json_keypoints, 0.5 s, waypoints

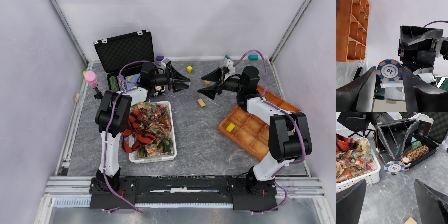R 394 -91 235, 29 96 -2, 96 -29 -2, 70. L 428 -27 200, 17 -98 -6, 8 -5 100, 37. Camera -155 38 960, 49 3 -87, 1 -100 -2
{"right": {"points": [359.4, -206.2, 237.9, 351.0, -78.3, 236.3, 437.5, -104.6, 234.2]}, "left": {"points": [407.1, 91.1, 207.6, 430.1, -28.2, 229.0, 425.5, -25.6, 171.8]}}

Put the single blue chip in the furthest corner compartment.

{"right": {"points": [358.5, -201.0, 239.7, 345.9, -73.4, 239.3, 433.2, -96.9, 238.2]}, "left": {"points": [401.1, 89.9, 231.2, 418.3, -29.3, 252.6, 417.3, -28.6, 205.9]}}
